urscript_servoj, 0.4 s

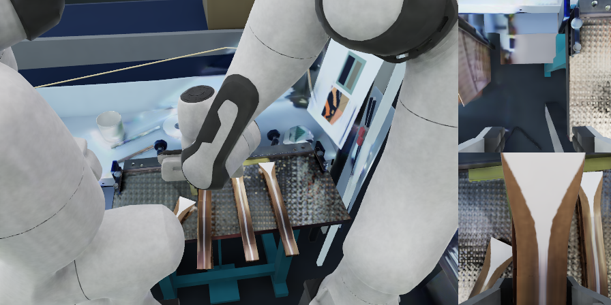R joints 36 9 7 -152 -5 161 96, 308 64 108, 2 0 -100, -6 -100 -1, 32. L joints 8 -9 24 -165 9 157 69, 305 401 142, 0 0 -100, 0 -100 0, 56. Camera -230 71 744, 71 -10 -70, -14 -99 0
servoj([0.6340, 0.1503, 0.1139, -2.6531, -0.0887, 2.8176, 1.6791]) # right
rq_move(151) # right
servoj([0.1315, -0.1547, 0.4172, -2.8868, 0.1509, 2.7441, 1.1962]) # left
rq_move(71) # left

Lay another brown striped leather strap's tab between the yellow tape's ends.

servoj([0.6018, 0.3278, 0.0869, -2.5564, -0.1117, 2.8809, 1.5754]) # right
rq_move(186) # right
rq_move(67) # left
